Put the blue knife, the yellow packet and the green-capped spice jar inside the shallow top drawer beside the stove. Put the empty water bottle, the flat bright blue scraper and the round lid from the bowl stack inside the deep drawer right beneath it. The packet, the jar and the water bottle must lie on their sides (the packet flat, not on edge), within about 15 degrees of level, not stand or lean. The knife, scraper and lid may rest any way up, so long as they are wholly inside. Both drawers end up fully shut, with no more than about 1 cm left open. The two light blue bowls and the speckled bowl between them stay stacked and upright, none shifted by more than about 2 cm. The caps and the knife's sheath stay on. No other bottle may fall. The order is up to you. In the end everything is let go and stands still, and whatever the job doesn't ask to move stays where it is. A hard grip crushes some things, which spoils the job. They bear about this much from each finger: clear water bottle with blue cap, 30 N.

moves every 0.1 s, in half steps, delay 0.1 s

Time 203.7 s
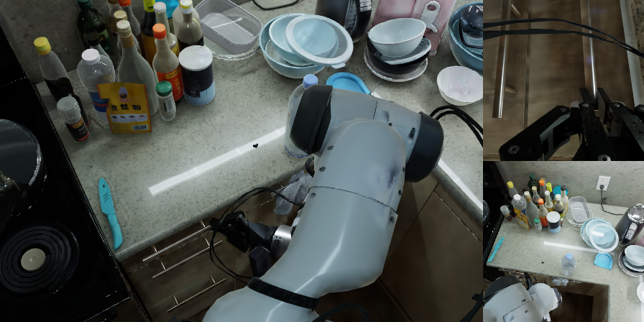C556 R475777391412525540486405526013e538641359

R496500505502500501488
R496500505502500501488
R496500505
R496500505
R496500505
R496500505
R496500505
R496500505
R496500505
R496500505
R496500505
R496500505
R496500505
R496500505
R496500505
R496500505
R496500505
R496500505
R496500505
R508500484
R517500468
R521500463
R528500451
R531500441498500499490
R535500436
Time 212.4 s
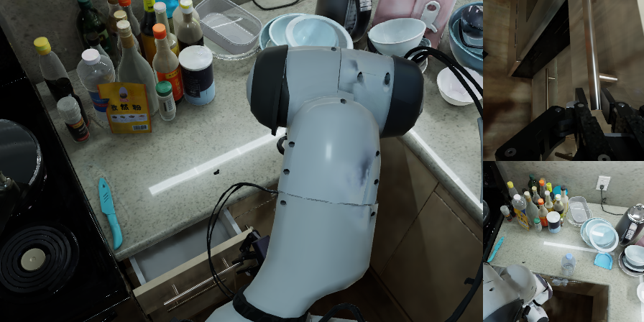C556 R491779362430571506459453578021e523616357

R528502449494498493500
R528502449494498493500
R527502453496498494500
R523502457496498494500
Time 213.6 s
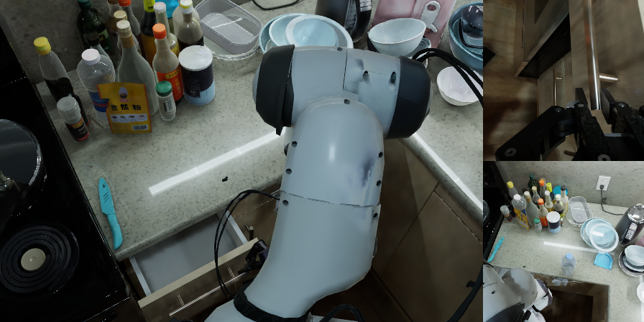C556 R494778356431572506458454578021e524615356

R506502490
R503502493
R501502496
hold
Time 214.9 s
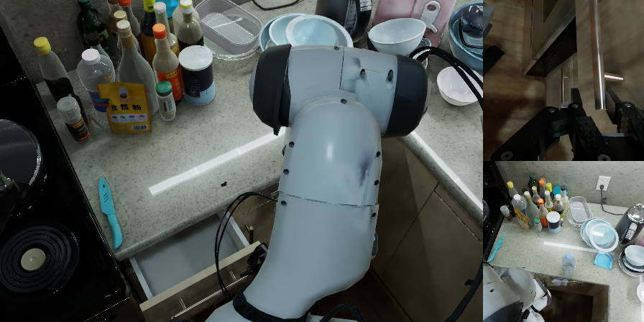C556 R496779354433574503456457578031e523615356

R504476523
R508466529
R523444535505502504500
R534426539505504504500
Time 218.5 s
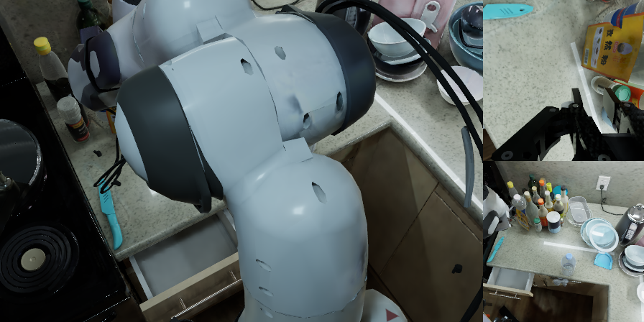C556 R441698426482595523482473595029e494577320

R453532583496520494500
R461530573495518496500
R464528570495516496500
R474526563495514496500
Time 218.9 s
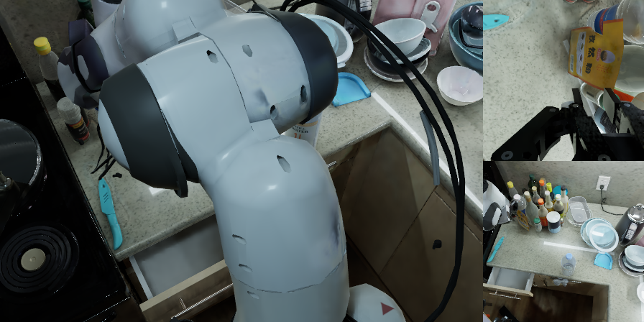C556 R433702436486595527491472596029e488584327

R478520558496514494500
R481518550496512494500
R483514543495510496500
R488512536495508496500
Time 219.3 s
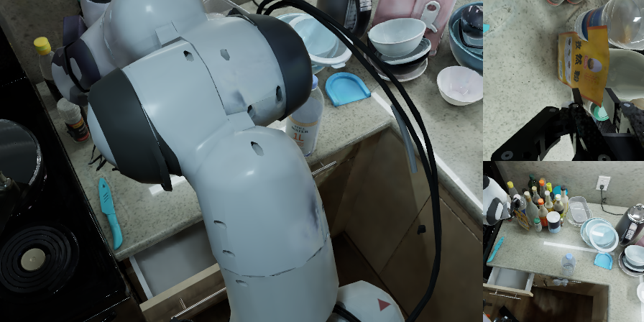C556 R429705442488595528497471596029e484589332

R492510531495508496500
R495508530495508496500
R496508528495506496500
R496508526495506496500
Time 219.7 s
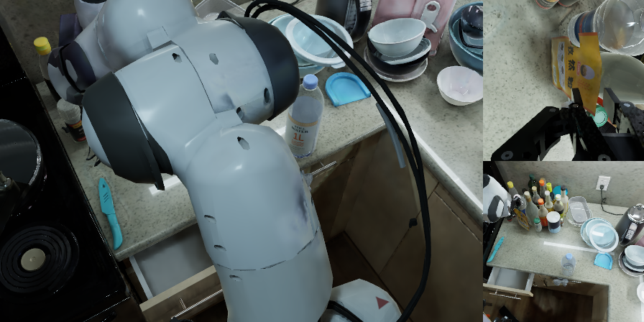C556 R427707445489595530499470595029e481592334

R500506523493506495500
R502504518493504495500
R505502515493504495500
R506500511493502497500
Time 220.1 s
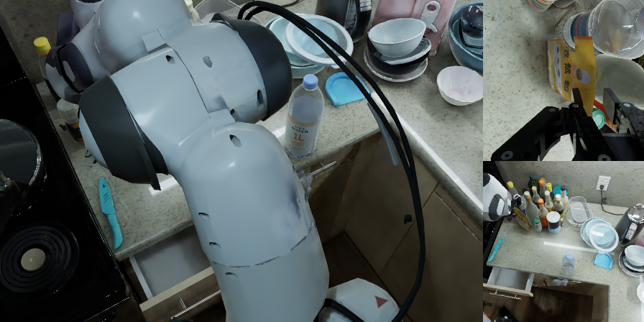C556 R426707447490595530501470595029e480594335

R507500509493502497500
R507500509494502498500
R505500508494502498500
R505502504
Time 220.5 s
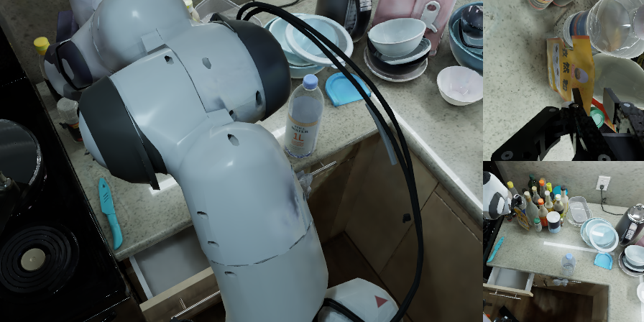C556 R426707448492595529501471596029e480594336

R504504501
hold
hold
hold
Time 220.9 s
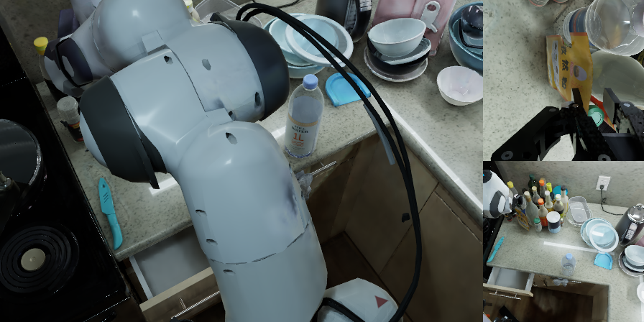C556 R427708449493596527501473596029e479595336

R497498497
R495498496
R495498496
R497498497
hold
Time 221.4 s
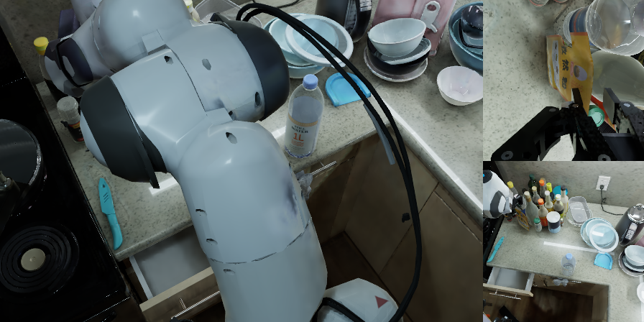C556 R427708449493596527501473596029e479595336

hold
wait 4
R492514505500496500500
R485532511500494500500
R481544516500492500500
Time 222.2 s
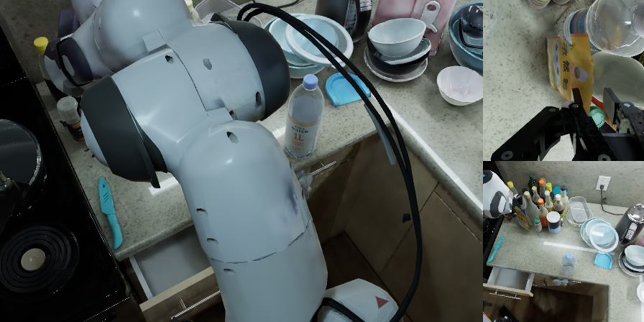C556 R426708449492596527502473596029e479596337

R481556523502492501500
R484556526502494501500
R487554529
R490538526
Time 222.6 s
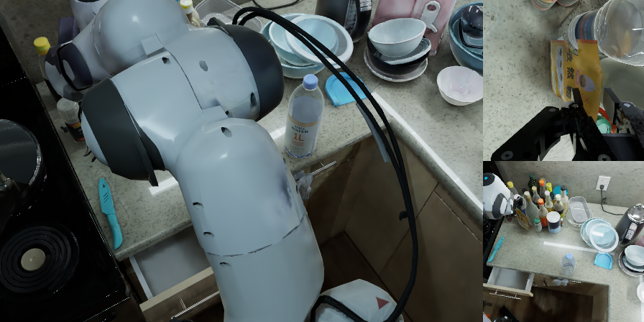C556 R424714449492596525500474597029e478599339

R491524522
R491514518
R492508514
R494506510504498501487
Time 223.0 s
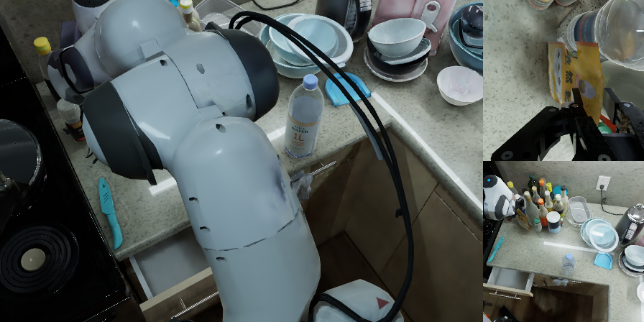C556 R424717451491596526499474597029e477602341

R497506507502498501487
R499504504500498500490
hold
hold
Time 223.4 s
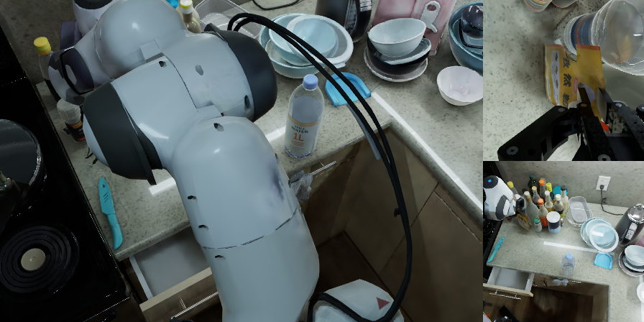C556 R423718452491596527498473596016e477603342

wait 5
R502500467
R503500441
R504500435
R507500426
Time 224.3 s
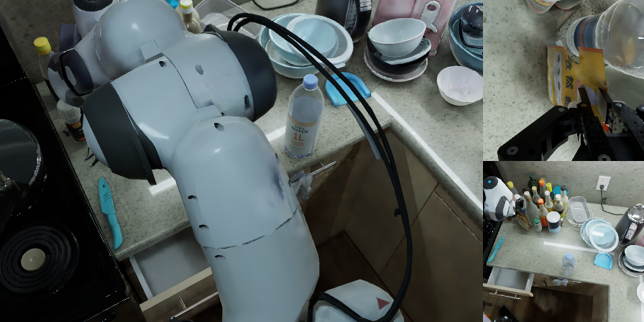C556 R422719451490596526498473596016e477603342

R510496424
R513496428
R514494435503506499500
R516494442503506499500
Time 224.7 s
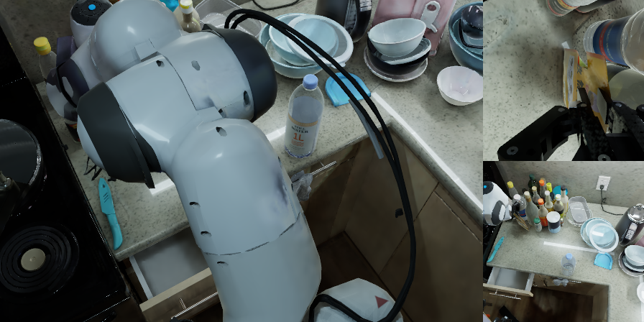C556 R421721443489596526496474596016e477600339

R517494451503506497492
R517494455503506497492
R518494460503506497495
R517494462503506497500
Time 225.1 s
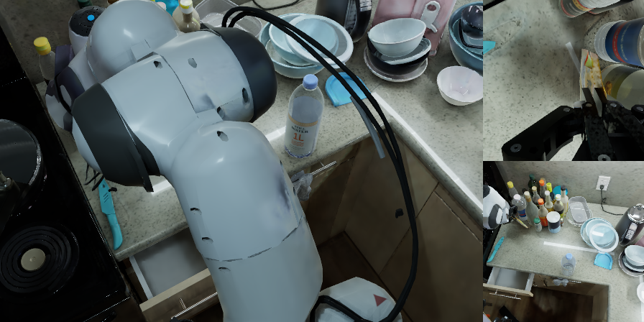C556 R421722438489596526496474596008e477597337

R518496464503506497500
R518492470503506497500
R518490475503504497500
R516488480
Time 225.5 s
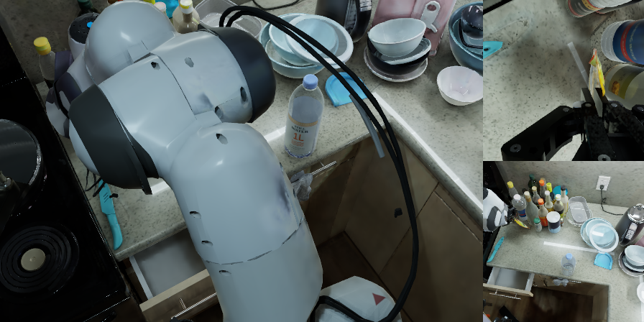C556 R421723436489596526496474596009e476597336

R517486483
R515486484
R515488484
R515490484
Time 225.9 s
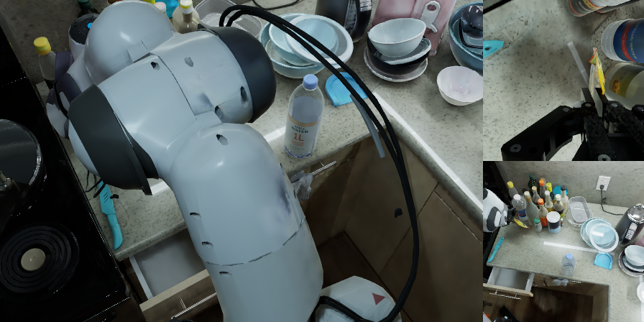C556 R422723435490596526497473596009e476596335

R509492487
R507496492
R503500497
R501502503500500500492
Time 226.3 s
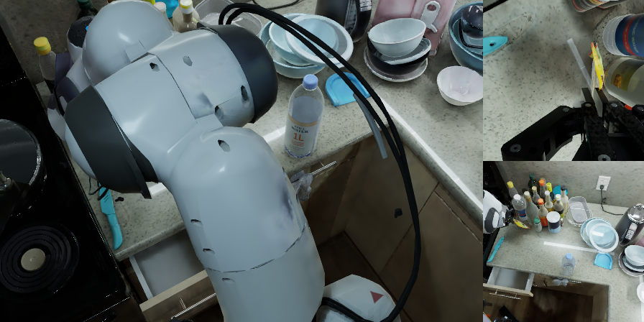C556 R423721433491596527498473596009e477594333

R499504504500500500492
R498504506500500500494
R499504504
R497504503
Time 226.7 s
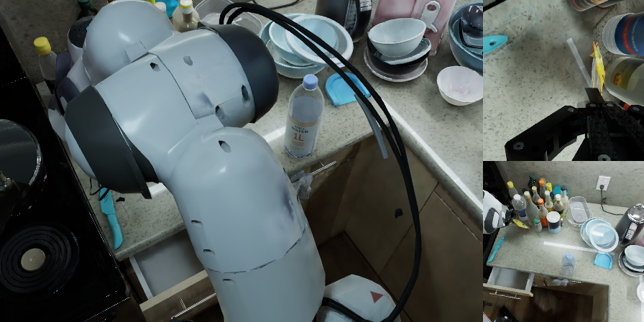C556 R424721433491596527498472596002e477594333

R497504503
R497504503
R497504503
R497504503
R497504503
R497504503
R497504503
R499504504
R499504502
R499504502
R500504500
R500504500
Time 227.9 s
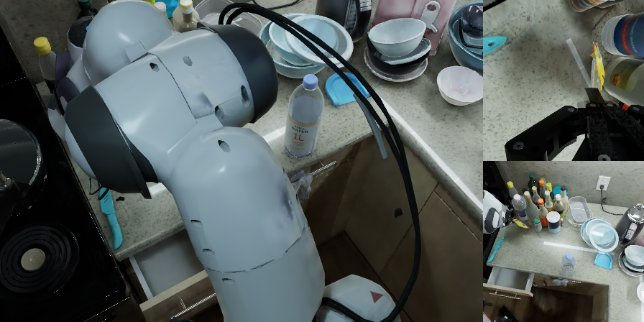C556 R423721433491596528498472596002e477594333

R501504498
R501504498
R501504498
R501504498
R501504498
R501504498
R504482472
R506462445497498501499
R521448422497494503499
R536436402494488504499
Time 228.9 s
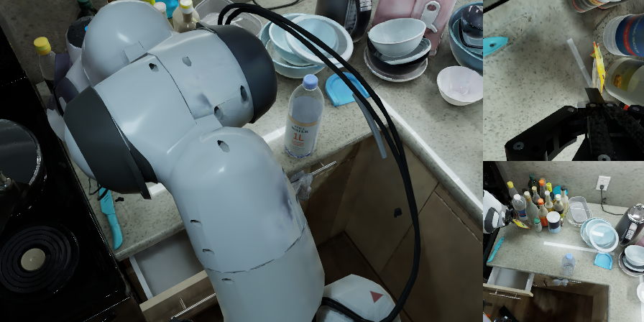C556 R423721432491596527498473596002e477593333

R549428397493486506499
R559424396492480510499
R569426398491478512499
R574426398491476512499
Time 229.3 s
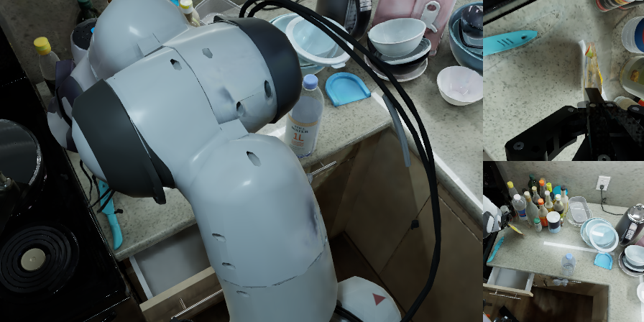C556 R427716421488597522493477597001e483586327

R561438421496480509499
R558442417497480507500
R557448413497478507499
R563450402496476509499
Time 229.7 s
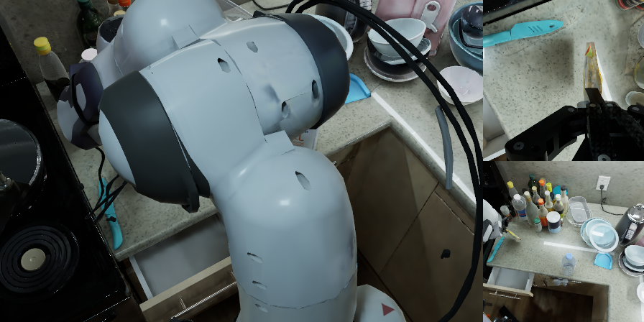C556 R434711412482597516486481597001e491578321

R556454423499480508499
R561458421501480509499
R565464416501480509499
R570468407500478511500
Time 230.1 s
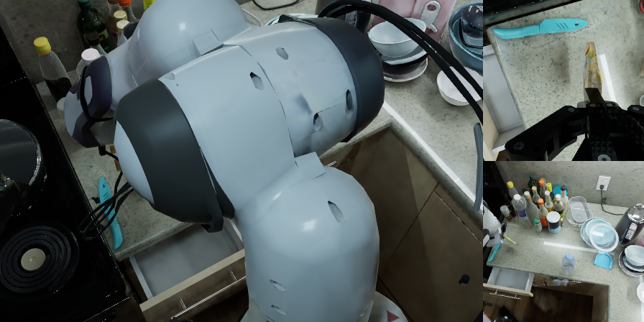C556 R440708402477597511478484596001e496574314

R561470425502482507500
R564476424503482508500
R563482419505482510499
R569490409504480512500
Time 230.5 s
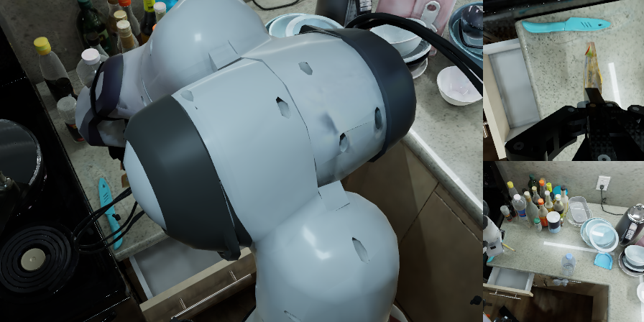C556 R447708392472596506471485595001e499571307

R560488427505484508500
R562492428507486509499
R563498426506486511500
R570508418508484512500
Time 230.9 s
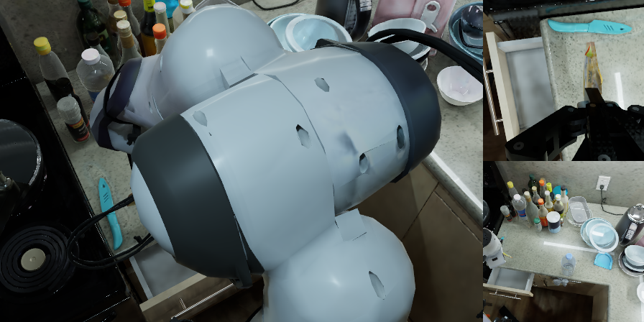C556 R453710383467594503465485592001e501569301

R562504434507488509500
R562508434509488510499
R561512431509486510500
R562518428510486513500
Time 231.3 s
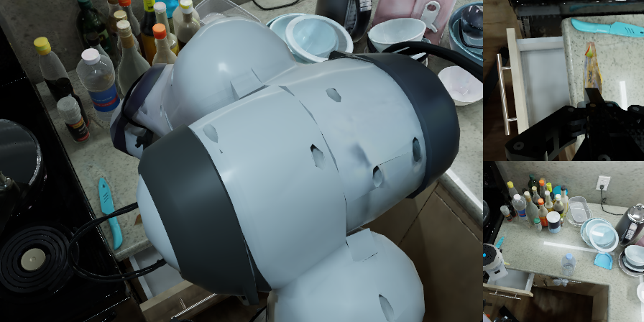C556 R459714373462593501460483590001e503568298

R556512438509490510500
R551510445510490508500
R545508449508492507499
R544512446506492507499
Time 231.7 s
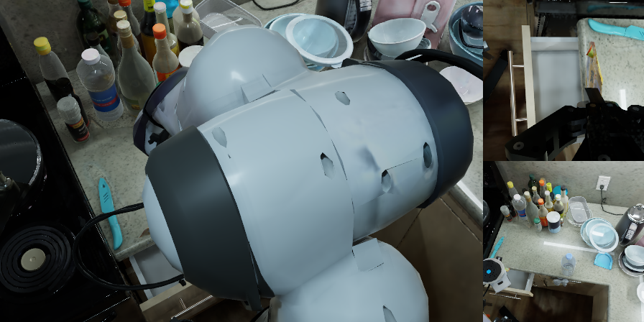C556 R465717367457590501457479588001e504568297

R542514448505494504499
R540514451505494504499
R537512454506496502499
R536512458504496501499
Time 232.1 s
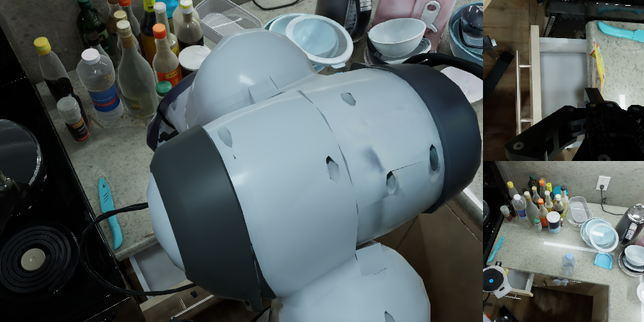C556 R467719363454589500455477586002e505567297

R535510460
R537510461504496501499
R537510461
R535508466
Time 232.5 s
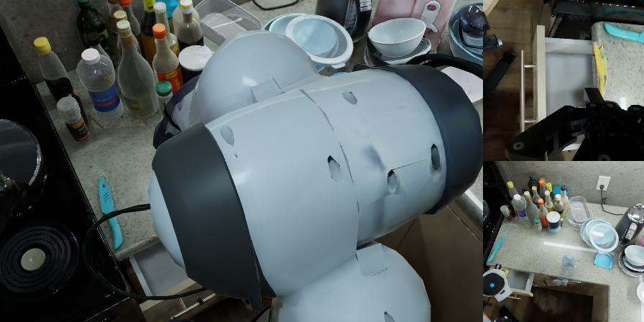C556 R469720360453589499453476585002e505567297

R530506471
R527502480
R522498487506500500499
R521496491506500500499
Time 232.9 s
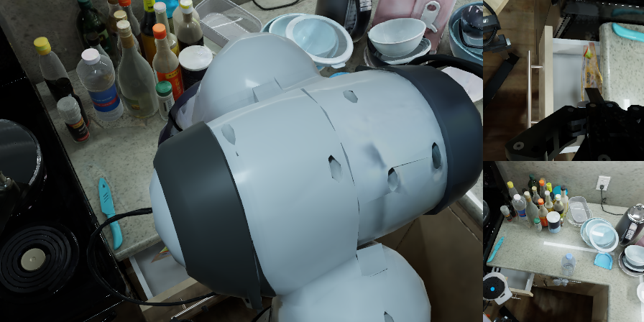C556 R470721358453588498453477585001e505567297

R523496492506500500499
R520496493506502500499
R517494496
R510492497
